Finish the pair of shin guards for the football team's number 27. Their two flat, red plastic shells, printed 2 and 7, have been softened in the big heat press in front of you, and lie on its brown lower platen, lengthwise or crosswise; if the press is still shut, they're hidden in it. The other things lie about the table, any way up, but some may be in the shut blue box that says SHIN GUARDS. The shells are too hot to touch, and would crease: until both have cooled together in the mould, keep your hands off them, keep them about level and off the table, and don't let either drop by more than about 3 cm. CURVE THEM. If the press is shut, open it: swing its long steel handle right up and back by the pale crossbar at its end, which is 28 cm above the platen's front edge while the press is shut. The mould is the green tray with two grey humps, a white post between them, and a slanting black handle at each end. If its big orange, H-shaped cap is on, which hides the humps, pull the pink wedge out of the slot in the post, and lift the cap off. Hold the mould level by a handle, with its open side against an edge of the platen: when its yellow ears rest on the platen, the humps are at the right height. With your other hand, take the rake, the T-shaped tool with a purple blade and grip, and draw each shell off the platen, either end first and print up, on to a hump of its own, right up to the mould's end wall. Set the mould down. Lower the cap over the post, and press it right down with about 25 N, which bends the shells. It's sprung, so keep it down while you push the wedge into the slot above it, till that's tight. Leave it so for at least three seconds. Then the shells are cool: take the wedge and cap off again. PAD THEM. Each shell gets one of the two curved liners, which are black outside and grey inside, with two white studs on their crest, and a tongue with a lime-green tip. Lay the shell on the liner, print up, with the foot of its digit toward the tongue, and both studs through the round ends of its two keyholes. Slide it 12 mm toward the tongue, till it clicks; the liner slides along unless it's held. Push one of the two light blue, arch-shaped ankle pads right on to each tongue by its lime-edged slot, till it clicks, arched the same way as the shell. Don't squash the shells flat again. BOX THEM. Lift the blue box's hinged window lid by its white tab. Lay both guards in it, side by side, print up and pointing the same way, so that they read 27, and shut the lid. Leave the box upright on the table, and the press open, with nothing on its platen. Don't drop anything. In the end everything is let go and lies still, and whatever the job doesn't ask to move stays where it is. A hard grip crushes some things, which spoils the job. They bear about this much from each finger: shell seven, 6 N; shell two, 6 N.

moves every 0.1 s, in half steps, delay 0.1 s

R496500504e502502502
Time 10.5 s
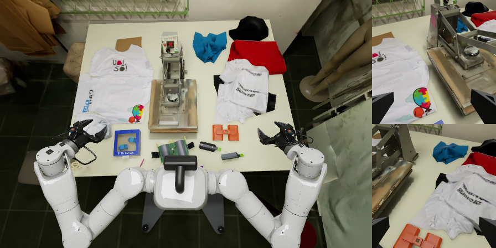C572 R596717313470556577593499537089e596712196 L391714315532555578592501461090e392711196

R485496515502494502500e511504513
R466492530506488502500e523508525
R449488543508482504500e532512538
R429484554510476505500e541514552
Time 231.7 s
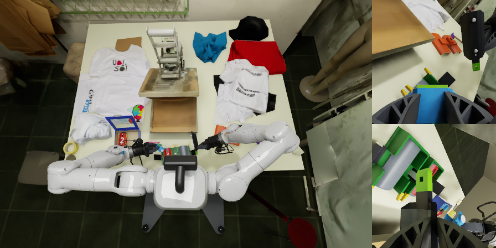C572 R514789302419555479470431434006e596685291 L453791303586542530551442437030e371695250

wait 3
R492498502498502504495e498504504
R470492506495506512495e491516518
R437486513493512524495e480530535
R411480519488516533495e469548548
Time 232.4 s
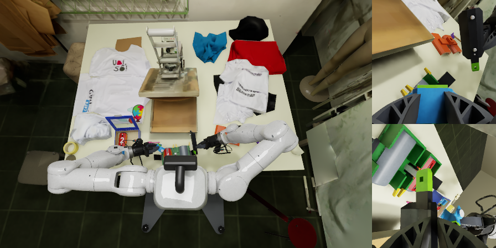C572 R507787304414547482473426438006e594689294 L453791303586542530551442437030e371695250

R395478522484522541495e461566556
R388480528484528543495e455580556
R388484528484532543495e451592549
R396486530484534541495e452596539
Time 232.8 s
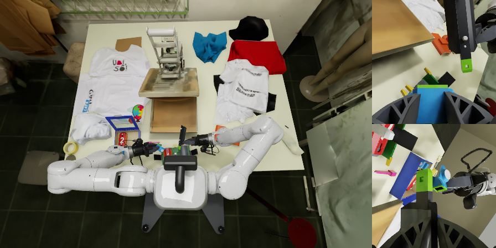C572 R486783311401517499486414451006e587703304 L453791303586542530551442437030e371695250

R410492527484534537495e454596527
R429498522484530529495e459586516
R449504515487524521495e467568508
R469502508493516514495e480542503
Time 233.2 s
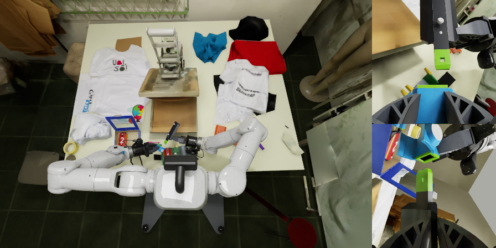C572 R471782317402497521495407463006e579718308 L453791303586542530551442437030e371695250

R488500501498506504495e490516501
R496498500
hold
hold
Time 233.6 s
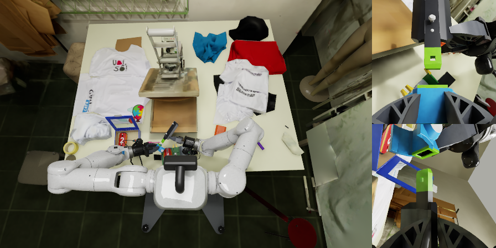C572 R470782317403495524496407464006e577722308 L453791303586542530551442437030e371695250

hold
R498500498
R496502496500502502495
R496504494
R496504492
R496502494498502502495
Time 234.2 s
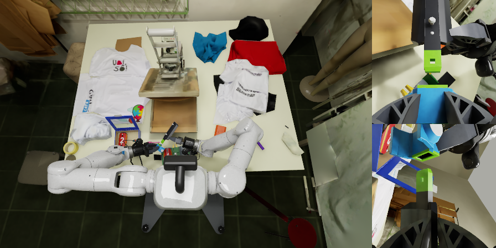C572 R469783316403495525496407465006e577723308 L453791303586542530551442437030e371695250

R496502494
R494502494500502502495
R494502494500504502495
R496504492
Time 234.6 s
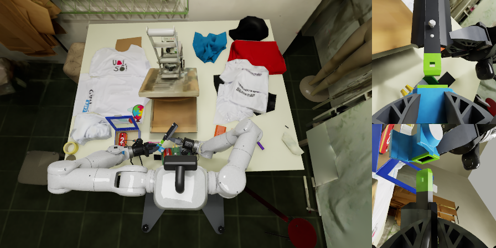C572 R468783315404494527496406465006e577724308 L453791303586542530551442437030e371695250

R496504492
R496502496
hold
hold
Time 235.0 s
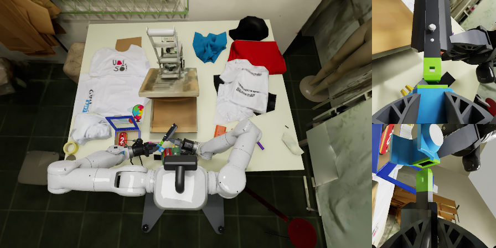C572 R468784314404494527497406466006e576726308 L453791303586542530551442437030e371695250

R498502498
R496502496
R494502494
R494502494
R494502494e504512494
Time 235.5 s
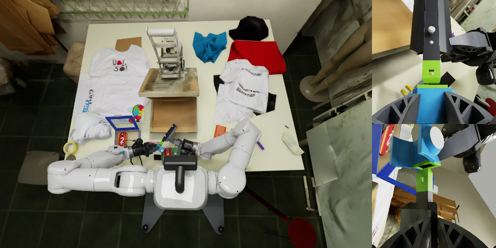C572 R467784313404494527496406465006e576727308 L453791303586542530551442437030e371695250

R496500494e506510492
R500500498
R498502496
R496502494
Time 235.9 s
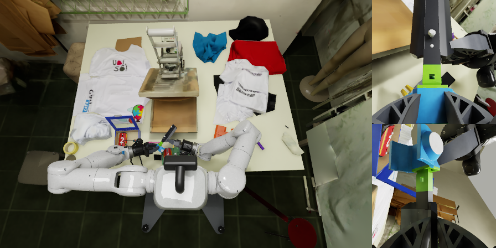C572 R467784312404494527496406466006e576728307 L453791303586542530551442437030e371695250

R494502494
R494502494
R496502494
R496502494
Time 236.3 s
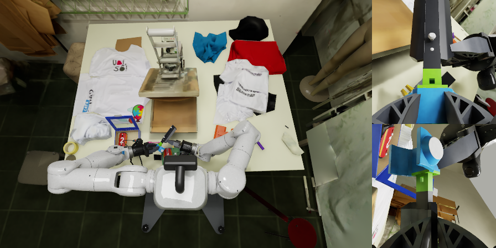C572 R466785311404494527497406465006e576729307 L453791303586542530551442437030e371695250

R496502494
R494502494e504512492
R494502494e506514492
R498502496
